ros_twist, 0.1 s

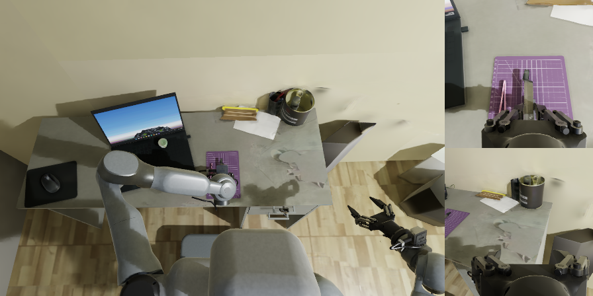R 288 -462 233, 75 29 -60, 35 -94 -2, 89. L 466 25 28, 52 2 -86, 3 -100 0, 21. Camera 47 17 1242, 41 1 -91, 1 -100 -1

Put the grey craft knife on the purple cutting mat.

right_twist: {linear: {x: 0.000, y: 0.000, z: 0.000}, angular: {x: 0.00, y: 0.00, z: 0.00}}
right_gripper: {position: 0.089}
left_twist: {linear: {x: 0.005, y: -0.009, z: -0.032}, angular: {x: 0.00, y: 0.00, z: 0.00}}
left_gripper: {position: 0.000}
